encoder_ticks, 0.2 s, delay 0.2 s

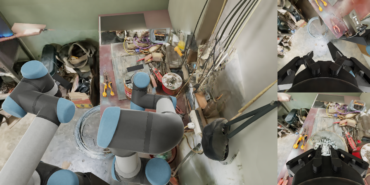R joints -195 -84 133 -172 -77 -21, 549 -163 158, 58 7 -81, 15 -99 3, 19. L joints -203 -116 117 -88 -91 18, 322 211 303, -4 0 -100, -66 -75 3, 85. Camera -108 -106 1098, 51 -6 -86, -12 -99 0
-173,1087,3561,86,1169,1813,19,-265,729,3375,1042,1012,2254,85

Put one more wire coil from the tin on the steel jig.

-151,1196,3517,15,1158,1831,19,-265,729,3375,1042,1012,2254,85
